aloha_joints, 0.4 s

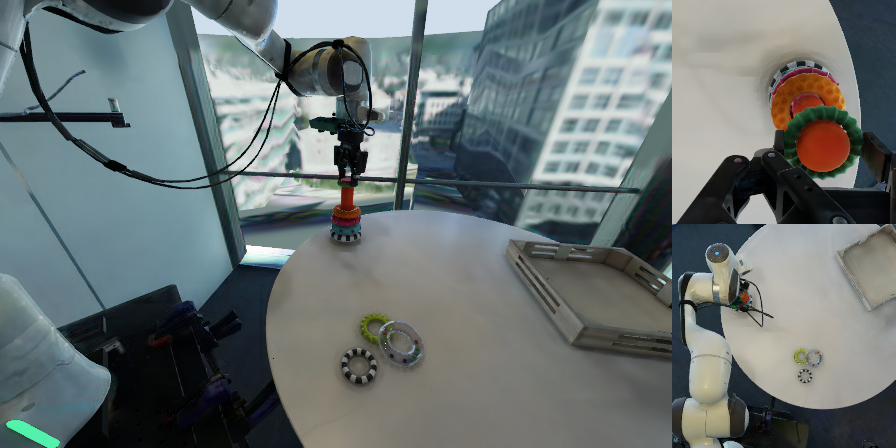R joints 3 35 7 -80 -4 110 21, 695 99 188, -7 -1 -100, 15 99 -2, 63. Camera 212 -430 424, 56 68 -47, 77 -64 -1
[0.052, 0.609, 0.118, -1.397, -0.070, 1.924, 0.367, 0.72]

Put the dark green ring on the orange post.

[0.044, 0.543, 0.118, -1.504, -0.065, 1.984, 0.372, 0.27]
